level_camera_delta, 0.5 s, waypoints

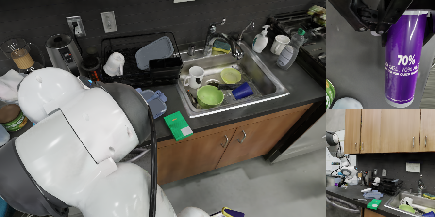R -467 738 411, -66 71 -23, 35 2 -94, 47. Camera 927, 1 79 61, 100 -1 0

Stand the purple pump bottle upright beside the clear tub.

R506484492498500500460
